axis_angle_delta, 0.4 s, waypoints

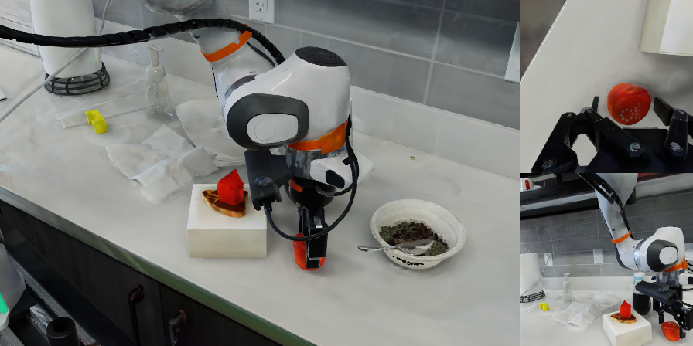R 433 -310 31, 0 0 -100, 64 77 0, 76. Camera -157 -792 687, 58 59 -55, 72 -70 1

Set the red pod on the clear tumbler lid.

position: -0.1 0.0 -0.1; rotation: 0.10 0.01 1.00 0.1; gripper: 3.6
